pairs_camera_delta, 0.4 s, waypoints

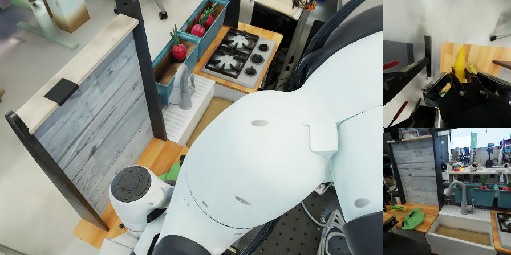R -99 289 774, 1 58 82, -95 -26 19, 26. Camera 857, 0 -58 -81

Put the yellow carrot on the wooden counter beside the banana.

position x=-4 y=+16 z=+33 rotation rx=-0.5 ry=+0.3 rz=+1.3 grip=-26
